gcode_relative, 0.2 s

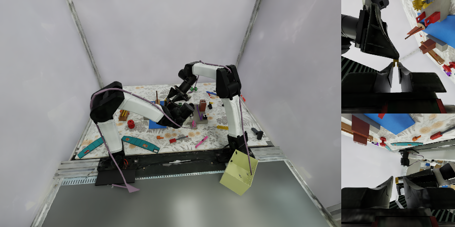R 283 21 188, -35 68 -65, -78 -59 -19, 30. L 254 35 203, 98 0 -21, -18 56 -81, 17. Camera -381 67 707, 73 -6 -69, -8 -100 0

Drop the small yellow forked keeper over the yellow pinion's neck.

T1 G91 G1 X-1.3 Y1.8 Z-2.7 A0.0 B0.0 C0.0 S30.0
T2 G91 G1 X0.0 Y0.0 Z0.0 A0.0 B0.0 C0.0 S0.0
